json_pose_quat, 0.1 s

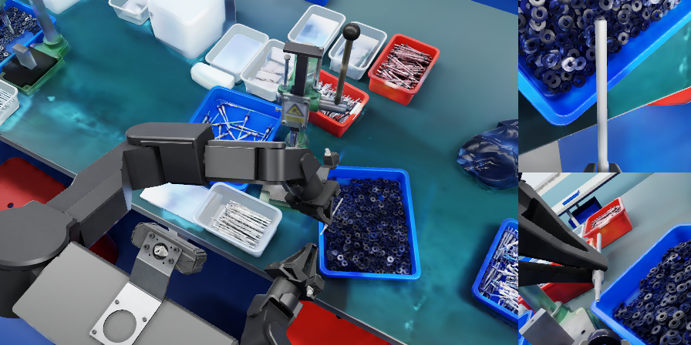R 358 -104 159, 100 -3 1, -2 -82 -57, 13. L 433 -104 175, -1 -53 -85, -3 -85 53, 6. Camera -81 -236 1137, 47 27 -84, 50 -86 0
{"right": {"position": [0.358, -0.104, 0.159], "rotation": [0.201, -0.669, 0.222, -0.680], "gripper": 0.013}, "left": {"position": [0.433, -0.104, 0.175], "rotation": [0.276, 0.961, -0.016, -0.003], "gripper": 0.006}}

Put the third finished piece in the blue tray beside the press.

{"right": {"position": [0.361, -0.105, 0.160], "rotation": [0.202, -0.671, 0.223, -0.678], "gripper": 0.000}, "left": {"gripper": 0.000}}
